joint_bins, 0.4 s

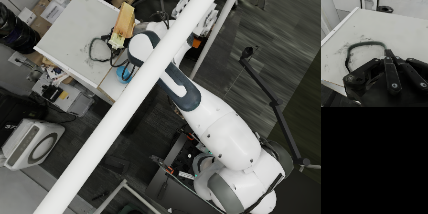R joints -20 -6 0 -115 68 142 93, 669 -150 510, 82 32 -47, 36 -93 0, 3. Camera 278 40 1224, 10 -14 -99, -82 -58 0

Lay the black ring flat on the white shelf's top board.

129 127 128 127 128 130 130 76
